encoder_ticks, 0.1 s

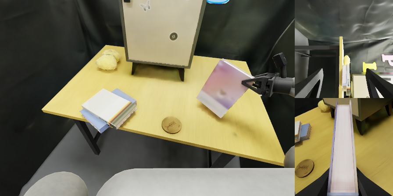R joints 28 80 37 -114 73 20 -44, 522 -339 237, 65 66 -38, 64 -74 -19, 26. L joints 54 9 87 -69 67 70 -81, -42 511 23, 91 42 -1, 1 0 100, 61. Torso joints 640. Base. Camera 63 60 614, 70 0 -72, 0 -100 0
2364,2963,2467,749,2874,2275,1546,26,2658,2156,3041,1264,2812,2849,1126,61,640,0,0,2048

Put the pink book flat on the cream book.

2387,2882,2458,668,2944,2307,1631,0,2658,2156,3041,1264,2812,2849,1126,62,640,0,0,2048
